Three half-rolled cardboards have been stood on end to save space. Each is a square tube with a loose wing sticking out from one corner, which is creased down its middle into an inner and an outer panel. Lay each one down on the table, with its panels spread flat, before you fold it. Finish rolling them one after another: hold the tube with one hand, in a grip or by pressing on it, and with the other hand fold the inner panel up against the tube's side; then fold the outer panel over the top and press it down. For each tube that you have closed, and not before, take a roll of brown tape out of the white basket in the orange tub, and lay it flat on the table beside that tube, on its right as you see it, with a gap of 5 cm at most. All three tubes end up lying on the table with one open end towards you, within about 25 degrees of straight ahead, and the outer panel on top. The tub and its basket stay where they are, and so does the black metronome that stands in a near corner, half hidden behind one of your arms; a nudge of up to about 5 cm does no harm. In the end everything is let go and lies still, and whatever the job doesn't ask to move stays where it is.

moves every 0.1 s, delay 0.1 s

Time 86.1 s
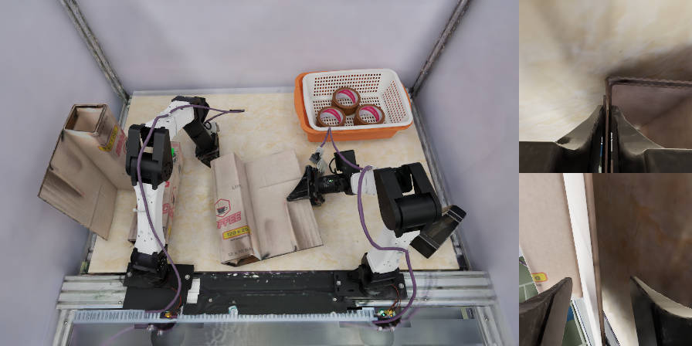C561 R518729354408539506539592506051 L461736386540588474592463515007

R497502510502504501467 L502496506496494522494
R499503508501503500481 L499504503492493526494
R498499507501503500486 L496511498490492526494
R497494506 L493512496490492525494
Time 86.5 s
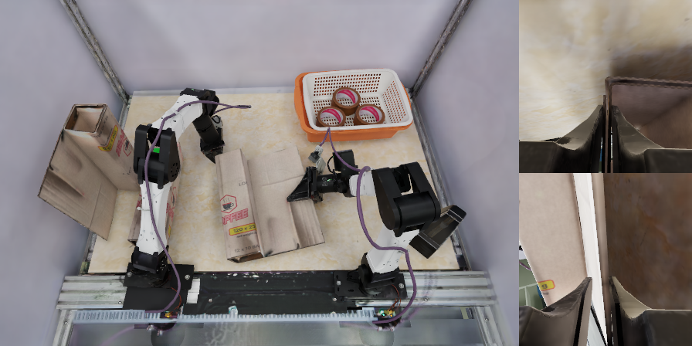C561 R517729355407537508538592507015 L462734389526593474596478516007

R492483504501503498500 L493507496493492520494
R488473504502503497500 L494502497495493515494
R480460503504503495504 L496500497497494510494
R475452504504503494500 L497500498498495507494
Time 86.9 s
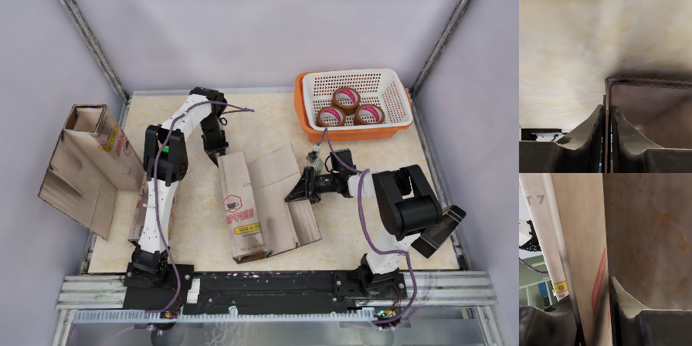C561 R514725354408538507538592507014 L461736388513594470598493519007

R467449504503504491519 L499501498498495506494
R463450503502505488516 L499501499498496505494
R459455502503507484535 L500501499498497504494
R457459501503509481525 L501502499498498502494
